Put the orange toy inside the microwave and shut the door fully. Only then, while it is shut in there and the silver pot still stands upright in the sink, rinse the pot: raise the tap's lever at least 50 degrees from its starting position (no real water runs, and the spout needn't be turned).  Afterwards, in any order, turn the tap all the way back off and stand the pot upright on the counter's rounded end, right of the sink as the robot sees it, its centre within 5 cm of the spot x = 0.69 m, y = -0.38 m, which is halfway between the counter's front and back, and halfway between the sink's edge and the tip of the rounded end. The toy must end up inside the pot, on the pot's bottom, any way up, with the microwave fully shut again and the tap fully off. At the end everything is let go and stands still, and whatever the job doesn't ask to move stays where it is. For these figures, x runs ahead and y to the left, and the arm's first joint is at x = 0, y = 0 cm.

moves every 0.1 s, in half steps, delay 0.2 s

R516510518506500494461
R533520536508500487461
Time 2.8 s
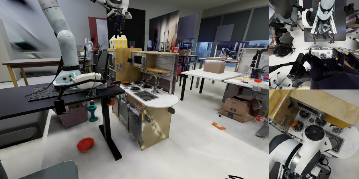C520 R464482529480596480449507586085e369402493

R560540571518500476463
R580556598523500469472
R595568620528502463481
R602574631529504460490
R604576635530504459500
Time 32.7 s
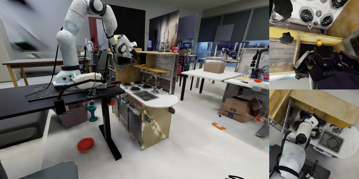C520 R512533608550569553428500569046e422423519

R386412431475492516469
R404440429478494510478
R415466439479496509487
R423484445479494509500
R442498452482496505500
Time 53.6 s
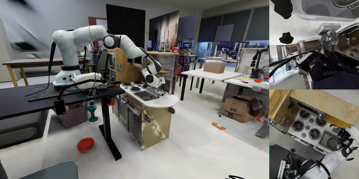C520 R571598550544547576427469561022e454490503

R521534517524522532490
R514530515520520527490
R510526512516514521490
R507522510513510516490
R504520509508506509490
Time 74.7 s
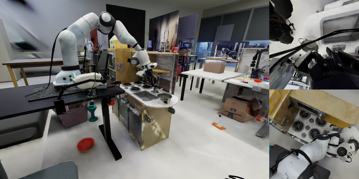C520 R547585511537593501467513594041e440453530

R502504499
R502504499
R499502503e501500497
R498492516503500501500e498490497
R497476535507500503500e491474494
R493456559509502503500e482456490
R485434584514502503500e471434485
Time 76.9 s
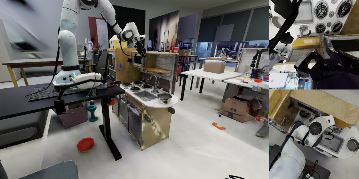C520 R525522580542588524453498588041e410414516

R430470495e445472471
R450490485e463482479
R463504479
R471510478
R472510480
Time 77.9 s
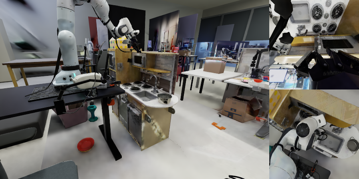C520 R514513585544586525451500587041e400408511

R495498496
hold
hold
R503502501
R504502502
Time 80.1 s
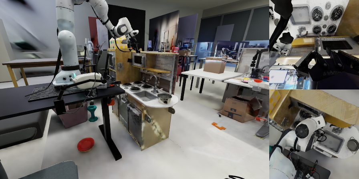C520 R512513583543587524452500587041e399408510

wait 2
R510516508500498500505
R523532514500498500505
R540554524
R554570532
R557572532
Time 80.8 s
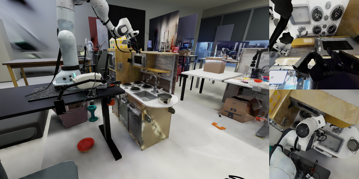C520 R513515584542587524452500587046e401409512

R555568529
R546552523
R537536516
R528518510501500494500
R522508507501502494500
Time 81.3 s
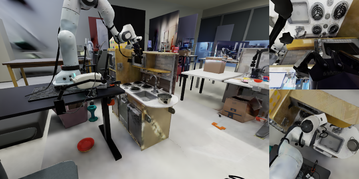C520 R519528588541588524451500587046e411415517

R515500505503502493500
R509496503503502493500
R505496504
R505496504
R502496503
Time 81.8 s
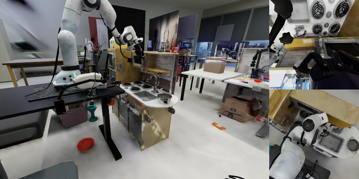C520 R522530589542588524451500587046e414417519

hold
hold
hold
R498502497
R498502497
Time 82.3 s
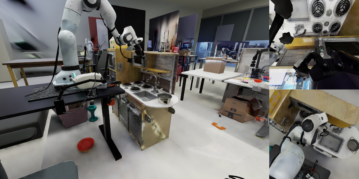C520 R523530590544587524451500587046e414418520

R496502498
R496500498
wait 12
R499500498501500502460
R500502500499500503460
R500504500499500503460
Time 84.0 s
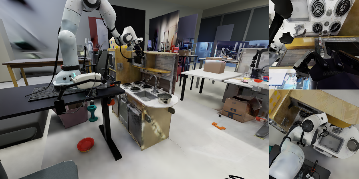C520 R523530590544587524451500587045e414418520

R500504500499500503466
R501506502499500503476
R503506501499500503483
R483506492498508504483
R464506485497516507483
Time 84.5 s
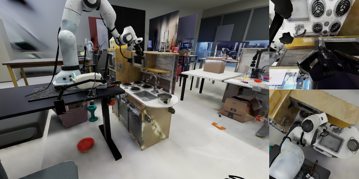C520 R523530590544586524451500587018e413417520

R425508473496532512490
R392508466494544516490
R360508465493554522490
R339508469493558526490
R329508483494560528490
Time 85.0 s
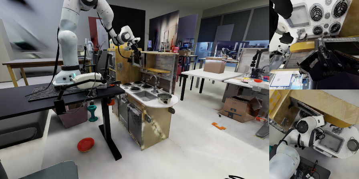C520 R515530587544588517464500593018e407414520

R325506495496560527490
R327506513498560525490
R330506525498560523490
R338506541500560522490
R343506552501560523490
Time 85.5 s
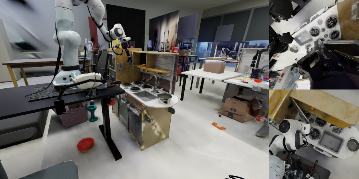C520 R486530584533594500503499600018e393407515

R350506567504560524490
R356506579506560524490
R372506586508558523490
R386506589507556522490
R411508579505546518490
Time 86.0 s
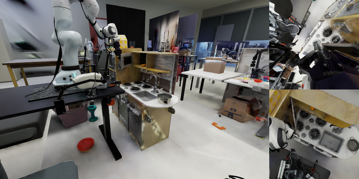C520 R457530594519598494540498592018e387405514

R430508569502538518490
R451508556500530514490
R461508547499524513490
R472508537499518510490
R477508531499514510490
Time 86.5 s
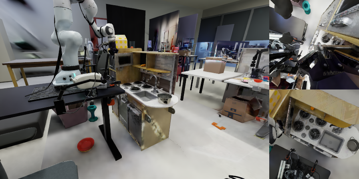C520 R443530605511599496561497579018e385406517

R482508524498510508490
R487508520498506508490
R488508518495506508490
R488508518495504508490
R488508518495504508490
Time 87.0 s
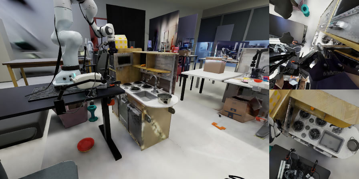C520 R441530607509599496565497576018e386407518

R491508515497502507490
R493508512
R497508507
R502508503
R503508501
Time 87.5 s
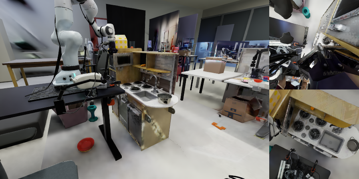C520 R440530609506600495567500574018e386407520

R504508499
R504508499
R504508499
R504506499500498500528
R504506499500498500528
R503480498499498498528
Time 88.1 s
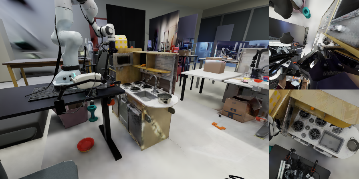C520 R439530610505600495567500574018e386407521

R505452497501498497520
R505404492502498499511
R504368488
R534360461505482497500
R563368432506466498500
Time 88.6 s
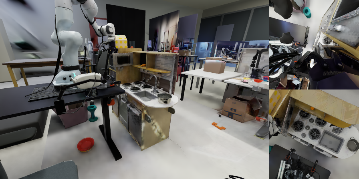C520 R440526610505600493568502574046e386407520

R593414423504450495500
R614454426501442490500
R616488444499436484500
R614506462497432478500
R612512477500430474500
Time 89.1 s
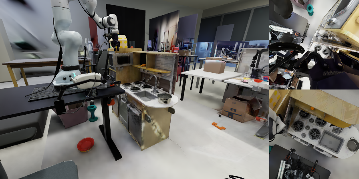C520 R452509603507600496549500587046e384405511

R611516483500430474500
R611516483500430474500
R612514482500432474500
R614516485501432473500
R617518489500432471500
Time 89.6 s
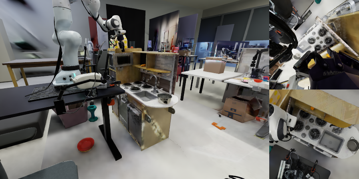C520 R471512600519598500510498599046e388406513

R617532500503434465500
R619544513507436460500
R613564531513442454500
R612578544516446451500
R603582552518452450500
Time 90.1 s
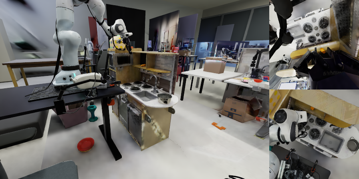C520 R492519602534593514471497596046e395409520

R596580557519456452500
R582562552516464459500
R571542547513470465500
R555518541510476472500
R541500533509480477500
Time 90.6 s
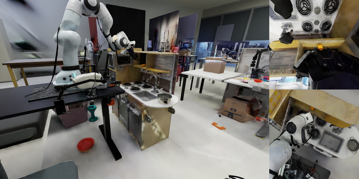C520 R509537610551580533448497586046e408421534

R528486525507484481500
R520478516505486485500
R515474509504488488500
R510470505502490489500
R508470502503492491500
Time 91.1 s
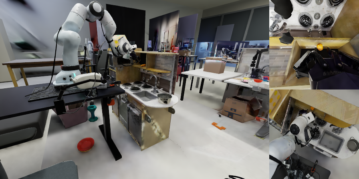C520 R514542615554574540443498582046e414430541

R506470498502492492500
R506472498502492492500
R503472498502492492500
R502476496503494493500
R499484496
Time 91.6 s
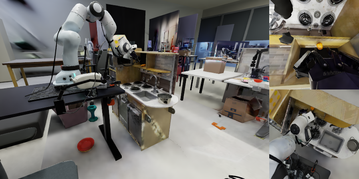C520 R515541616555573541441499581046e414430542

R495490496
R493494497
R492496495
R492496495
R492498495
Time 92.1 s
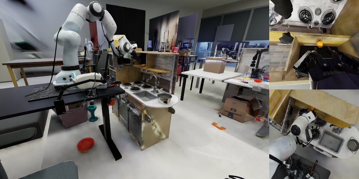C520 R516539616556571543439500579046e414430541

R492498495
R493500497
hold
hold
hold
hold
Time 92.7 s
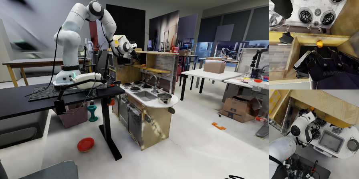C520 R515539615556571543439500579046e413429541

hold
R518516512502502496524
R531530525505504492524
R551550541508508487522
R568570556511510483513
R571576561509508485500
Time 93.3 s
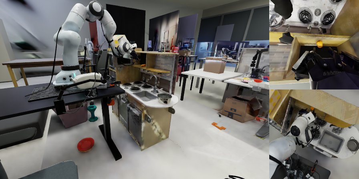C520 R516539616557570543440499580061e414431542

R571574561507504486500
R564560551505502490500
R561546542505502490500
R552532533505502492500
R546524527506502494500
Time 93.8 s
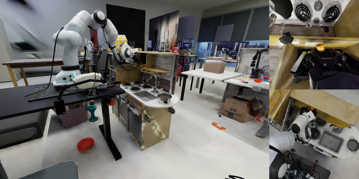C520 R523550623562566543443501582070e416444552

R535518520505502497500
R529516515506504498500
R523514514506504498500
R520514513504504499500
R519514511504504499500
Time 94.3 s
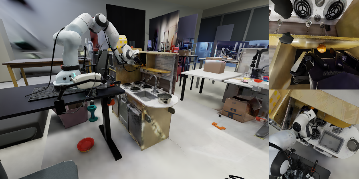C520 R527552625563564543442502582070e418449554

R518514510504504499500
R515514509
R512510507
R506506506
R502500503
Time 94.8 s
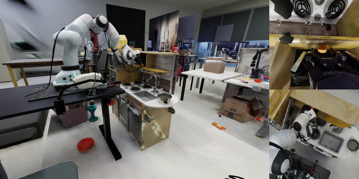C520 R529554626564564543443501582070e419452555

hold
R497496499
R498496497
R498496497
R498498497
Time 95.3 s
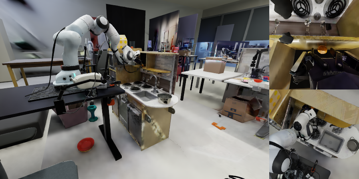C520 R530554627564563543444501583070e419453555

R496498498
R496498498
R496498498
R496498498
R496498498
R496498498
R496498498
R496498498
R496498498
R496498498
R496498498500500500460
R497500499500500500460
R497500499500498500460
R498500501500498500460
R499500503500498500460
R501500502500500500461
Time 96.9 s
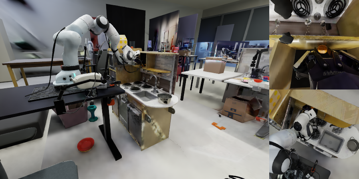C520 R530554626564563543444500583045e419453555

R503500501500500500463
R503500501500500500463
R490482492498500501463
R477464484
R452446445496498505490
R429436410493498507490
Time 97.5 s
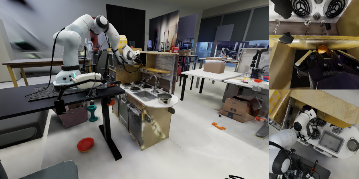C520 R529553626564563544444500583037e419451554

R413436373490500511490
R402436346488502515490
R416452323487508520490
R433466310486514523490
R473494305487524528490
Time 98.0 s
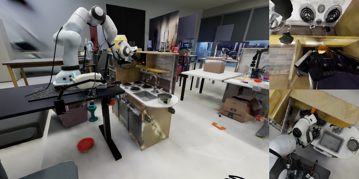C520 R520544610561567542444500583037e415435546

R509516308485530529490
R540536319488536529490
R558548333491542530490
R570556340491544530490
R577558347492546529490
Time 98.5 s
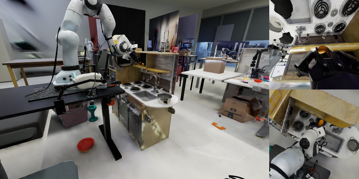C520 R518544576555579528457499590037e415421527

R588560352493546526490
R594564355493544526490
R599576359494540523490
R605590365496538519490
R610602369496532517490
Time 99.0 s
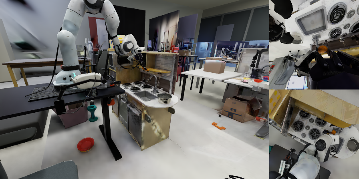C520 R529552545545589510481499598037e424423512

R613612374497528514490
R618620380499524510490
R623624384500520507490
R622624390501516504490
R619622394501514504490
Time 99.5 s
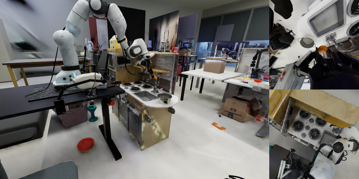C520 R545566519539592501498500600037e437434502

R604608413501512504490
R590594429499510503490
R569574452501508502490
R556560468501506502490
R539548479501506504490
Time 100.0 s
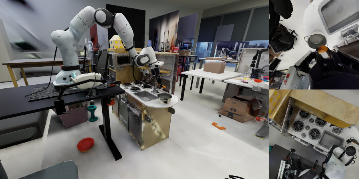C520 R561581501538592498504500600037e448452494

R531540485501506504490
R521534489501504504490
R514530493
R509530492
R506528491499504506490
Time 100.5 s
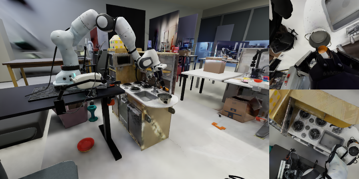C520 R566585498539592499504500600037e450459492

R506528491499504506490
R508524495
R509516496
R506508498
R504502499
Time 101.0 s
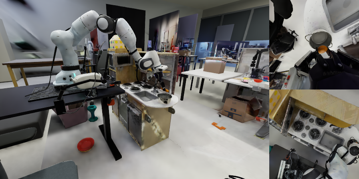C520 R566588497537593498506500600037e451461491

hold
R498494501
R497496499
R496496498
R495498496
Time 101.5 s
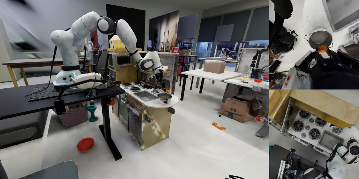C520 R568589498537593498506499600037e452463492

R495496496
R495496496
R496496498
R496496501
R496496501
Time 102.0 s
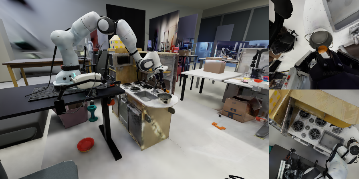C520 R568589497537593498506500600037e452463492

R496496501
R496496501
R496498501
R494498499
R494500499
R496500501
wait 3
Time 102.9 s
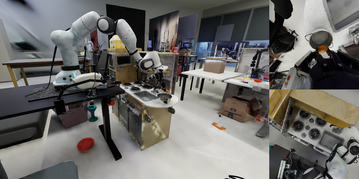C520 R567589497536593498506500600037e452463492

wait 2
R504524502
R508548502
R513582501
R518610502
R527614501
R533608503500500493490
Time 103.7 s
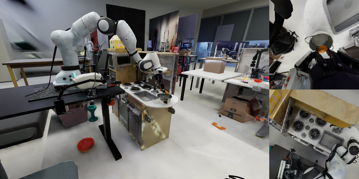C520 R565593498535594498506500600037e452465492

R536586500501500490490
R537566502501500490490
R536546500501500490490
R534532501501500490490
R532522501501500490490
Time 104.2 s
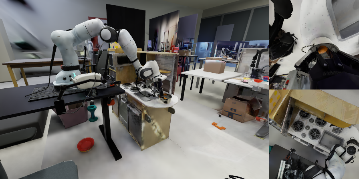C520 R565609498533594497506501600037e454477493

R529516500502500492490
R526514500502500492490
R523514499500500493490
R521516499500500493490
R519514500500500493490
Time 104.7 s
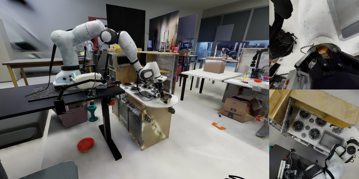C520 R566610498534594497506501600037e454481493

R517510501501500494490
R510508501
R504508502
R499508503
R497508502
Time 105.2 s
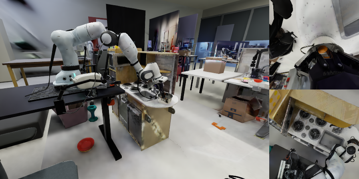C520 R569611497537593497506500600037e454484493

R495508503
R495508503
R492506503501500502514
R492504503501500502513
R492504503501500502513
